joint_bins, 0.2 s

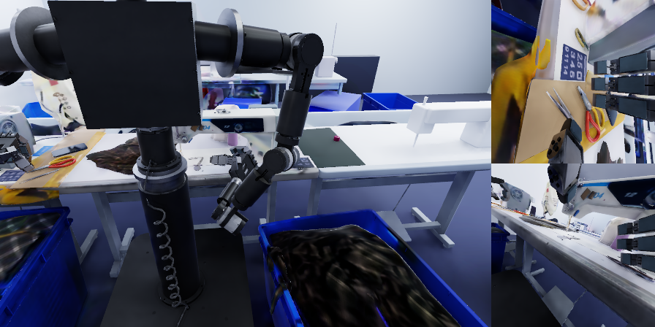R joints 80 -98 -124 -27 71 -107 34, 190 -188 73, 52 81 -28, -66 58 48, 114, tips -110 -42 143, -160 -172 130, -135 -194 129, -112 -216 117. L joints -36 -20 -45 95 90 -114 30, 252 620 63, 23 -2 -97, 73 66 16, 48, tips -111 63 133, -113 118 134, -88 136 133, -66 157 126. Camera -812 -185 621, 87 -10 -49, -11 -99 0

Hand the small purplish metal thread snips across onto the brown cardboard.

129 127 130 132 131 124 133 254 128 128 128 128 128 128 128 128 128 128 128 128 128 128 128 128 128 128 128 106 128 128 128 128 128 128 128 128 128 128 128 128
